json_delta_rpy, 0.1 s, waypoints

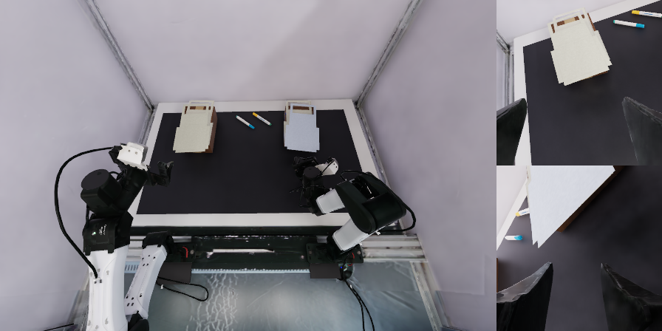R 358 -219 66, 95 -15 -28, -31 -62 -72, 46. L 229 291 315, 97 -20 -16, -23 -95 -20, 93. Camera -101 -15 855, 49 3 -87, 1 -100 -3

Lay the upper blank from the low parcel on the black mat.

{"right": {"position": {"x": 14.2, "y": 3.4, "z": 8.9}, "rotation": {"roll": 4.5, "pitch": -4.0, "yaw": -3.7}}}
